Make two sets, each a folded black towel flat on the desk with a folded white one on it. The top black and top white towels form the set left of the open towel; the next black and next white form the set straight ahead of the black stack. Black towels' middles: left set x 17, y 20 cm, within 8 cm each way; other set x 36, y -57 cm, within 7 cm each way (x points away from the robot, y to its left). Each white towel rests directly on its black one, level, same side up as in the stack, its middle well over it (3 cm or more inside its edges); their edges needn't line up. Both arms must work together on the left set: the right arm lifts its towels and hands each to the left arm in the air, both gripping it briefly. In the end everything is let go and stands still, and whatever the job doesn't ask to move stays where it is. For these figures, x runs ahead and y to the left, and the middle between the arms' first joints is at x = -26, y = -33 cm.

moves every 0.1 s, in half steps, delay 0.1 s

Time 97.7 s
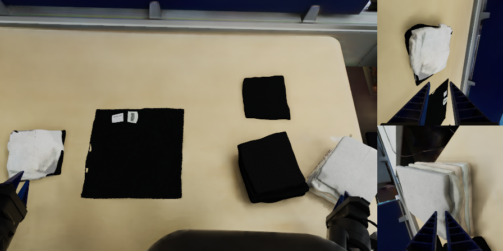C565 R609701285550561562461579453016e577643174 L379697298488550586494413550037e396627181

hold
R500504498
R500506498
R500506498500500500485
R500504498500500500485
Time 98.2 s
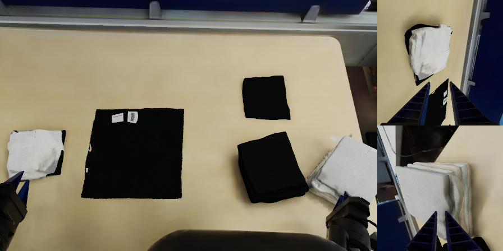C565 R609702285550561562462579453014e577643174 L379697298488550586494413550037e396627181

R500502498500500500488
R500502498500500500488
R500502498500500500488
R498496496
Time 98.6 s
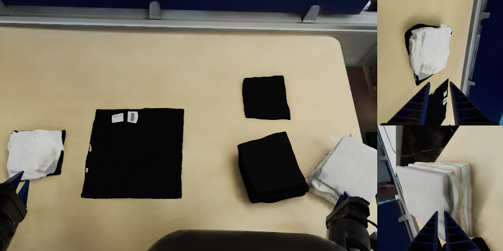C565 R609702285550561562462580453013e577643174 L379697298488550586494413550037e396627181

R497488494
R498490496
R500492502
R500494504
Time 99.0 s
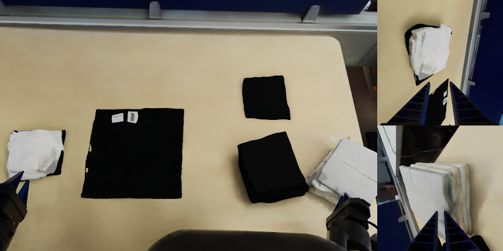C565 R609701284550561561461579453013e576642173 L379697298488550586494413550037e396627181

R500494504
R500494504
R500494504
R500496502
